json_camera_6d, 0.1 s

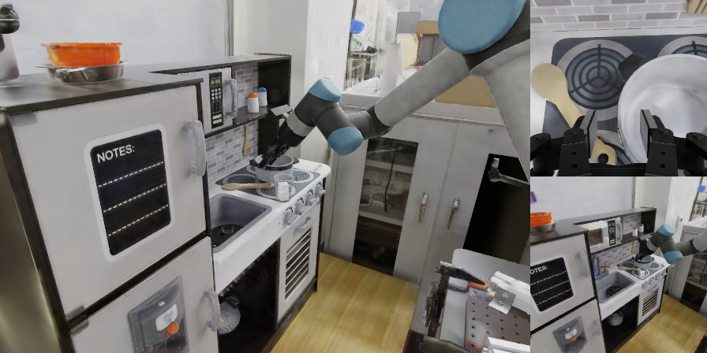R 9 -46 1056, -52 60 61, 55 -31 77, 35. Camera 440, 0 -92 -39
{"arm": {"position": [0.009, -0.046, 1.056], "rotation": [-0.653, -0.738, 0.169, 0.554, -0.313, 0.771], "gripper": 0.035}}

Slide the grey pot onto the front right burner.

{"arm": {"position": [0.000, -0.032, 1.069], "rotation": [-0.651, -0.741, 0.165, 0.554, -0.315, 0.770], "gripper": 0.035}}
